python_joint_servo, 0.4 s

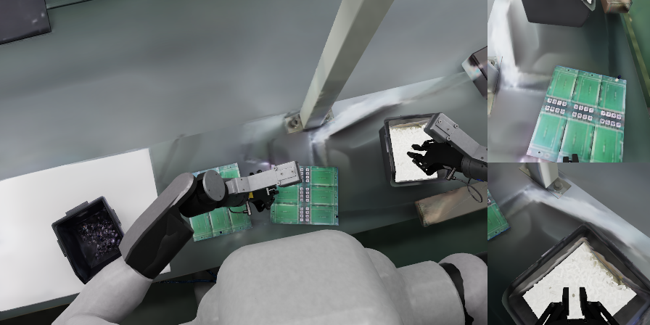R joints -59 41 42 -117 15 25 54, 246 -376 61, 44 37 -82, 64 -77 0, 13. L joints -12 32 53 -116 13 47 -54, 241 -47 26, -1 -57 -82, -100 1 0, 4. Camera 113 54 1093, 19 -5 -98, -24 -97 0
right.servo_j([-1.024, 0.717, 0.732, -2.037, 0.254, 0.428, 0.943])
right.gripper.move(0.013)
left.servo_j([-0.204, 0.563, 0.921, -2.024, 0.220, 0.823, -0.949])
left.gripper.move(0.004)

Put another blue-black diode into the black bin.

right.servo_j([-1.050, 0.715, 0.821, -2.094, 0.279, 0.484, 0.993])
left.servo_j([-0.232, 0.567, 0.915, -2.078, 0.219, 0.885, -0.984])
left.gripper.move(0.000)
